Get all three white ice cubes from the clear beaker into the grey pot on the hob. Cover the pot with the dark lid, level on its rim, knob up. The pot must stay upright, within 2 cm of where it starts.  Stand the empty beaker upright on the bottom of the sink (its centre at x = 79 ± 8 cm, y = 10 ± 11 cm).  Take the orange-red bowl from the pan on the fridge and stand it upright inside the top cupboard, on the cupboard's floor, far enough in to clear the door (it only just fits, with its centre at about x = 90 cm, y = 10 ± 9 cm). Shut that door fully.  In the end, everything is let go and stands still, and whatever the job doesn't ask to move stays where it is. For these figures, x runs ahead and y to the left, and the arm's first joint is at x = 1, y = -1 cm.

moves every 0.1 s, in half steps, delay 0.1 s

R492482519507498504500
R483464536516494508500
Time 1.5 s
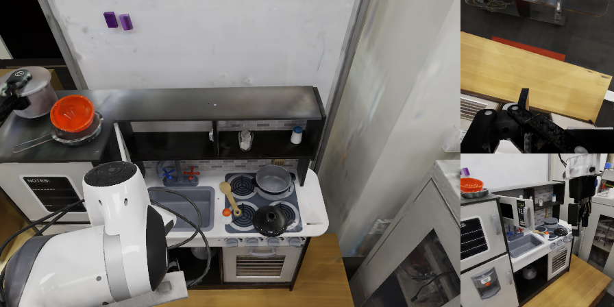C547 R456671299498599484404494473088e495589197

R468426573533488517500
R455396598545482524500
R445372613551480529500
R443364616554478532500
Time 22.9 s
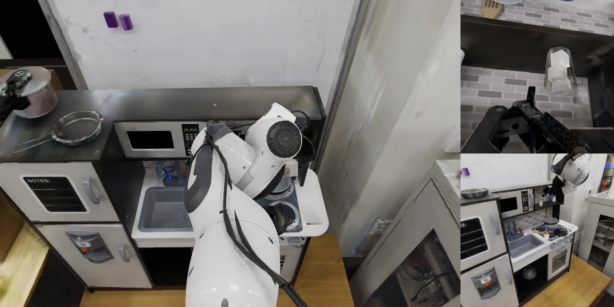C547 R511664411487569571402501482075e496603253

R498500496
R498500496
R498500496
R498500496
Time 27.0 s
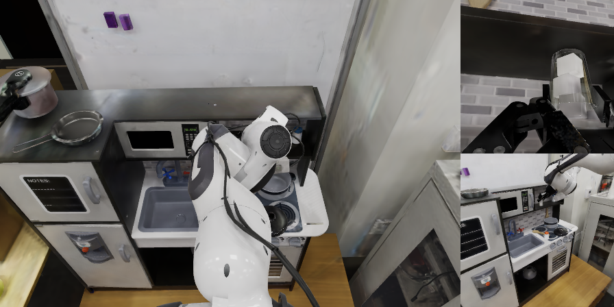C547 R509674425487566574402501482047e497613265

R508470408497492500490
R517472366497486500490
R524474333497482500490
R530492325497482503490
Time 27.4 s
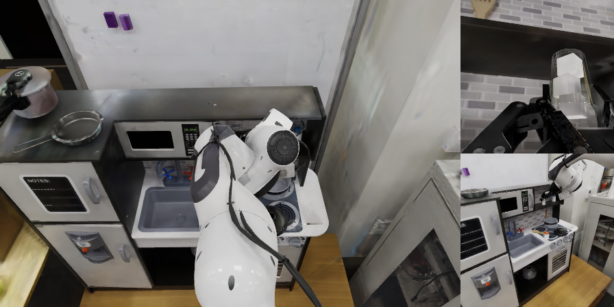C547 R512671413484565574402501478047e498606257

R528510328498482506490
R528558372497488516490
R528598419497496526490
R532634467497502532490
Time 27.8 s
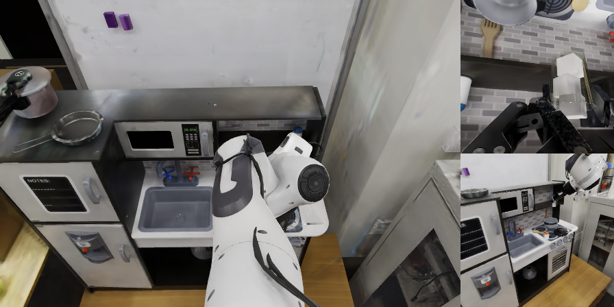C547 R518675393477564574404495474047e502598245

R538654501498506537490
R536644538500510541490
R534628562503512544490
R524588603507516548490
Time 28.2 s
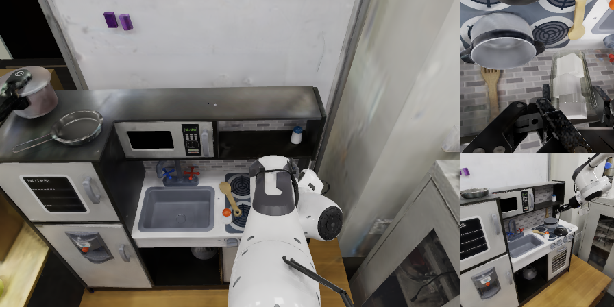C547 R523698391470561574405477480047e506603251

R512554632508520550490
R505526657509522555490
R499512671508526556490
R500502635507518545490
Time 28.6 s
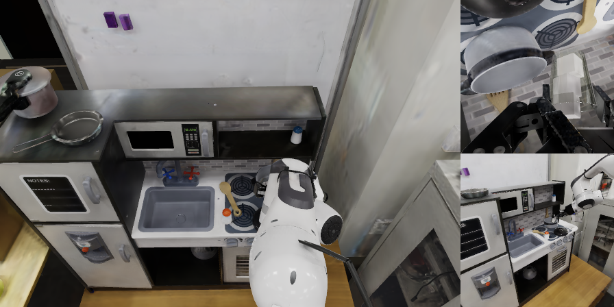C547 R523706406466551579411456490047e511613263

R505500595504512529490
R508496559503506518490
R508490538503502513490
R505486528502502510490
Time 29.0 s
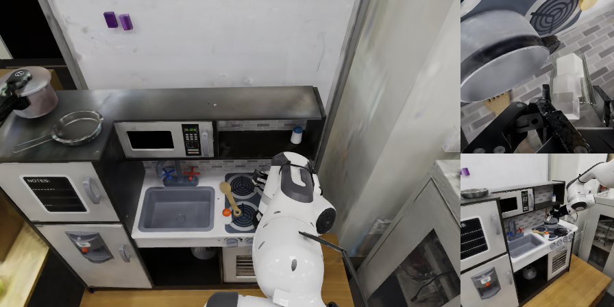C547 R523708415465547581415448494047e513620269

R504488524504500508490
R503494518502500507490
R503500513
R503504505
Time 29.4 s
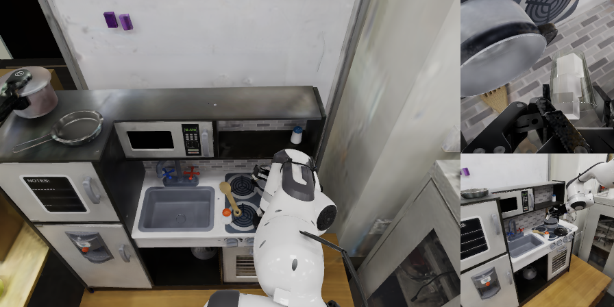C547 R523705418464545582416445494047e513622270

R502504501
hold
hold
R498498496
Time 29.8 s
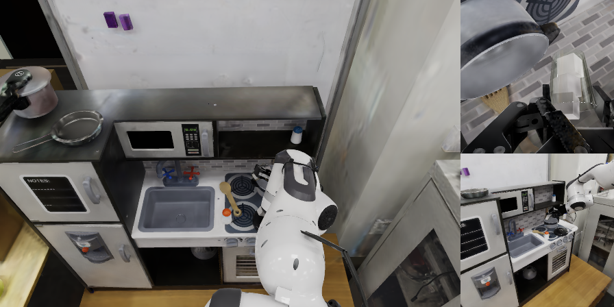C547 R524706418464545582417445493047e514623271

R498498496
R500502497497502510490
R503502497495506522490
R504508498493512543490
R508512499491518560490
R510516503490522572490
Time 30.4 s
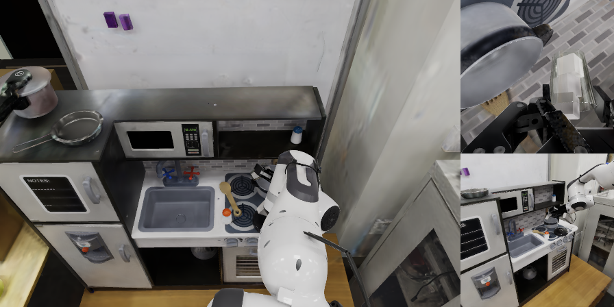C547 R524706418460541582427432499047e516624271

R509516505487524578490
R506510508483524580490
R505506509481524580490
R504500514479524579490
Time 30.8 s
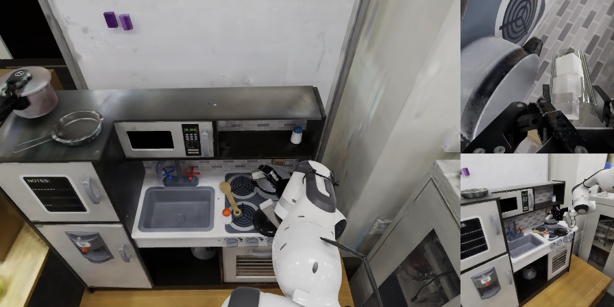C547 R526709418455532583459410513047e520627271

R504498514477524577490
R503496513474524575490
R503496513474522572490
R501496511473522571490
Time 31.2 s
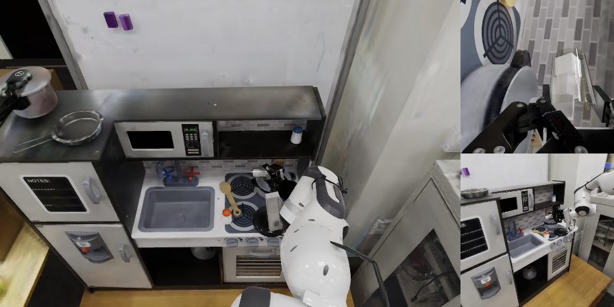C547 R527709419454527585496404528047e523629272

R501496511472520568490
R503498513472520568490
R503498513472520568490
R505500512474522566490
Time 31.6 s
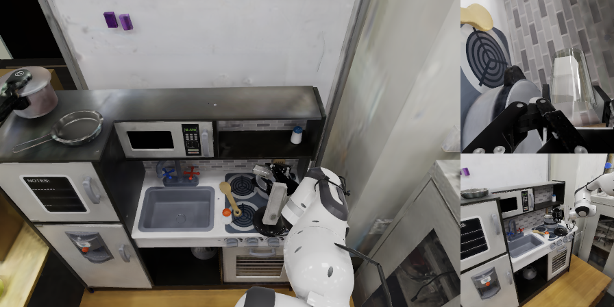C547 R527709420454525585529413541047e524630272

R505500512474522566490
R508502515474522566490
R510502516474522566490
R513502516475524568490
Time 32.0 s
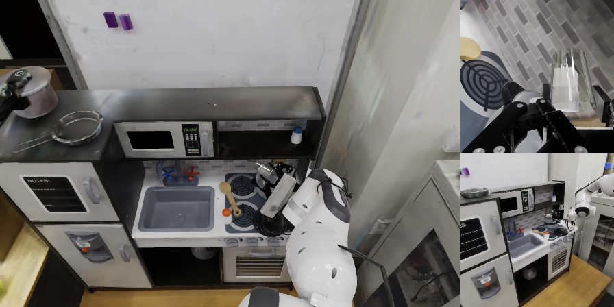C547 R528709421454522586557433547047e526632272

R514502517478526567490
R511502515485520550490
R507504511490514531490
R504504508494508516490
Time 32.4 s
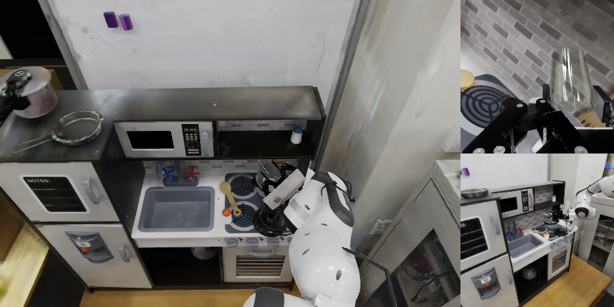C547 R530709422457518588576455547047e527633272

R502502507497506510490
R501502506498506506490
R501504506499506504490
R501504506
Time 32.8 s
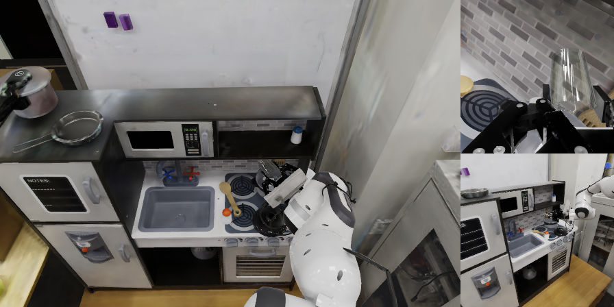C547 R530708422457517589578458546047e527634272

R502506504
R502504501
hold
hold
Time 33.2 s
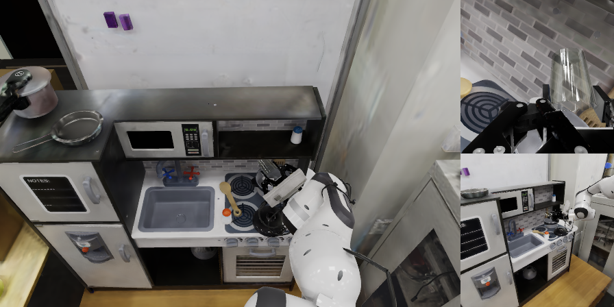C547 R530709423458517589579459545047e527634273

hold
hold
hold
R499498489502496488490
R497496479504492477490
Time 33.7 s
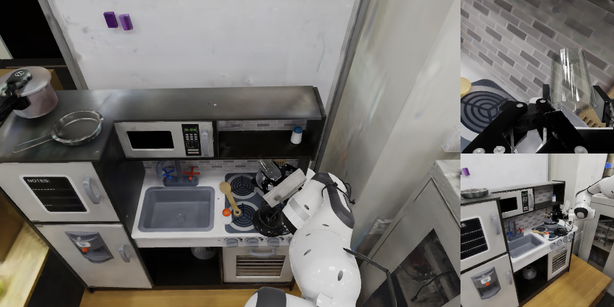C547 R530709423459518589579458545047e527634272

R495492456504486457490
R491488435506480440490
R484484416506476427490
R477480406505474421490
